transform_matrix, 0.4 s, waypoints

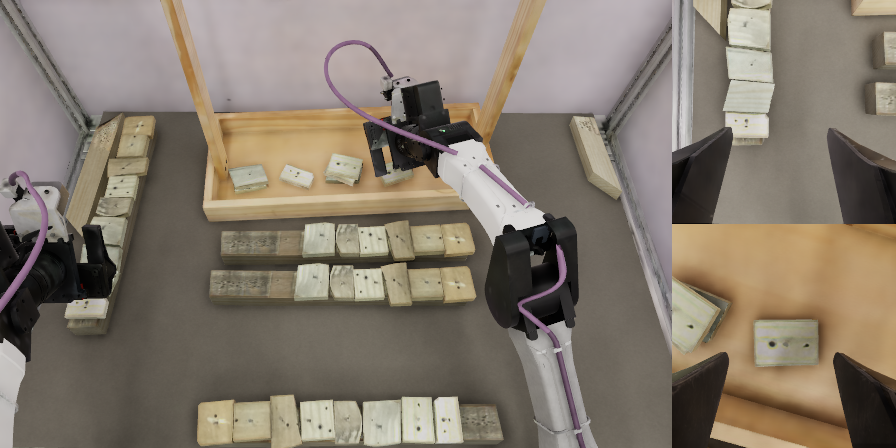R 605 -103 69, 64 23 -73, 34 -94 -1, 85. L 304 386 196, 76 2 -65, 2 -100 0, 80. Camera -20 6 875, 51 1 -86, 1 -100 -1
right matrix: 0.692 0.338 0.638 0.605 0.244 -0.941 0.234 -0.103 0.679 -0.007 -0.734 0.069; gripper: 0.085
left matrix: 0.647 0.024 0.762 0.304 0.013 -1.000 0.021 0.386 0.763 -0.004 -0.647 0.196; gripper: 0.080

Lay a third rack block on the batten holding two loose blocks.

right matrix: 0.690 0.354 0.631 0.612 0.261 -0.935 0.239 -0.103 0.675 0.000 -0.738 0.054
left matrix: 0.647 0.025 0.762 0.304 0.013 -1.000 0.022 0.386 0.762 -0.004 -0.647 0.196
